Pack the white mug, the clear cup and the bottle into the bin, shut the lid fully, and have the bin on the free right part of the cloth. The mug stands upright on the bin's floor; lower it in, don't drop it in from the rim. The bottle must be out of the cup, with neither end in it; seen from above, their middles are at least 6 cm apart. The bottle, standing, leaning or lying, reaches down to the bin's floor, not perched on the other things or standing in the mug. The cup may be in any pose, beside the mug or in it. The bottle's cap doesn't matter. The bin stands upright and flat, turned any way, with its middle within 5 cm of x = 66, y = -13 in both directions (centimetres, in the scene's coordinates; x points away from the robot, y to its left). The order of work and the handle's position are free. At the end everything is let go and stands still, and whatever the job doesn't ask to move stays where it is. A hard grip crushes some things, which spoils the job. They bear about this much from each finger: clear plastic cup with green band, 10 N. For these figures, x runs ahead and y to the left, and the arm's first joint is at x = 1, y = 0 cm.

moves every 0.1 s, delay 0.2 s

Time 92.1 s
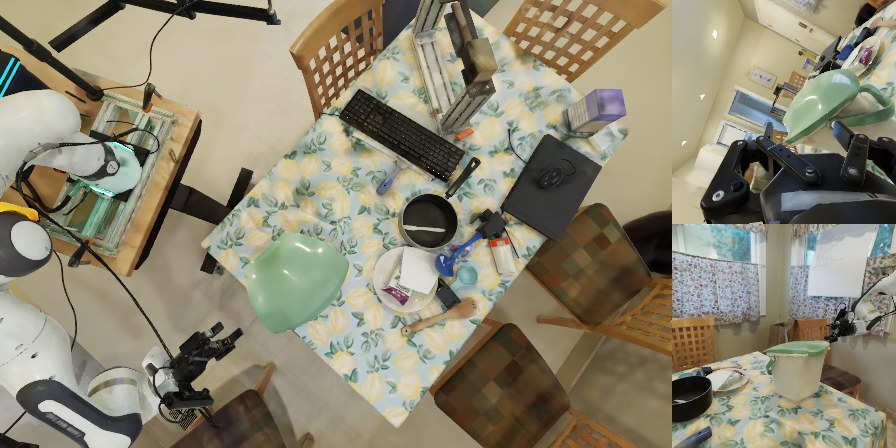C581 R434703217576498565529590468082e347628257

R491512493502496505500
R492511495502496505500
R494511497502496505500
R496511499502496506500
R497511500502495506500
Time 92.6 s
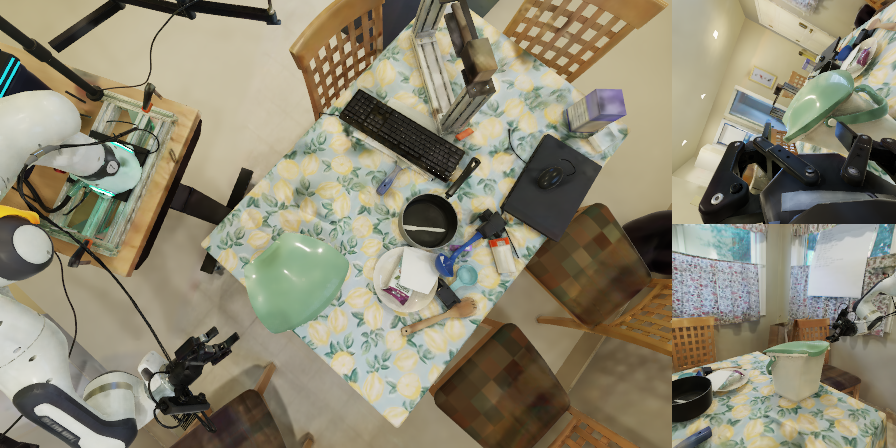C581 R431704215576498565529590468085e346630256

R497511501502495506500
R498512501502496505500
R499510500502497504500
R500508500501498503500
R500504500
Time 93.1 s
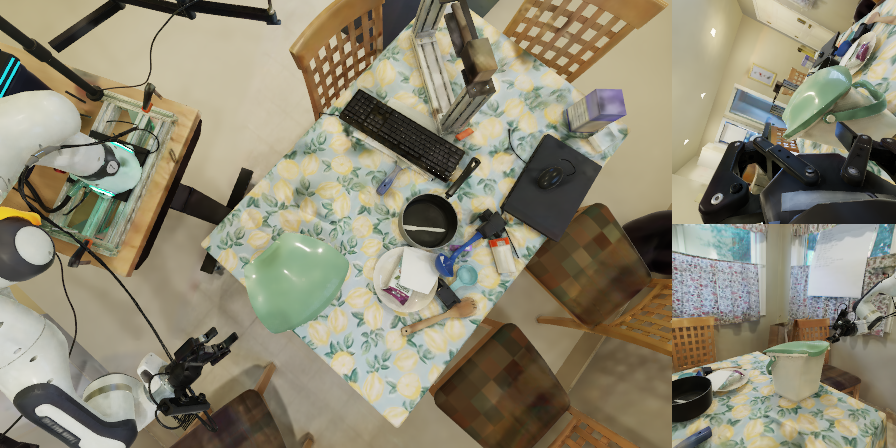C581 R430705215575499566527591470085e346631256

hold
hold
hold
hold
hold
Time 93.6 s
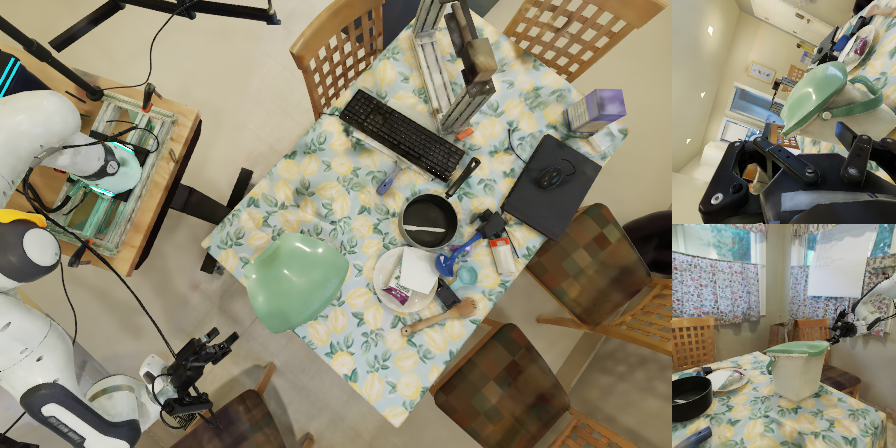C581 R431707215574501568526592471085e346633255

hold
hold
hold
hold
hold
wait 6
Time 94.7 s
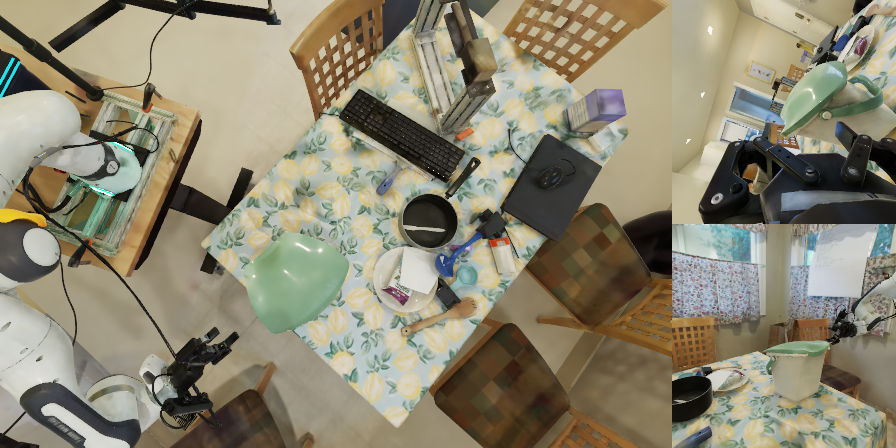C581 R430707215574501568526592471085e346633255

done
